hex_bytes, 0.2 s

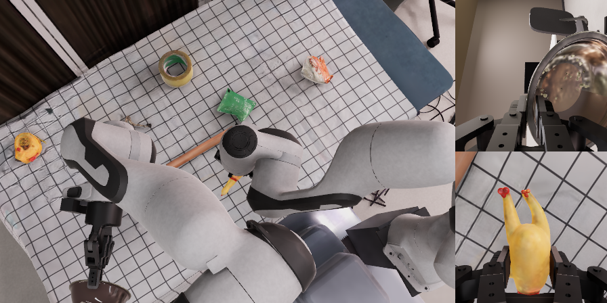R 31 1081 200, 2 100 1, 90 -1 -44, 33. L -273 847 -73, -7 0 -100, 0 100 0, 8. Camera 1184, 0 97 23, 100 0 0

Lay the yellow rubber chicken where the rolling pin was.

9598128047F87F78AAFFF800800800800800800FF7
